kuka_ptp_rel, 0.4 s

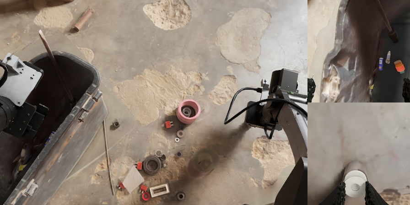R joints -25 97 59 -44 0 -1, 282 -363 47, 11 -5 -99, -42 -91 0, 23. L joints -3 94 116 -81 -6 38, 366 234 337, 52 8 -85, -52 -76 -39, 93. Camera 130 -11 877, 31 -6 -95, -20 -98 0

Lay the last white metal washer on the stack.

R: PTP_REL {A1 0.00, A2 0.14, A3 0.04, A4 0.08, A5 0.00, A6 -0.02}
R: GRIP(13.4)
L: GRIP(94.0)
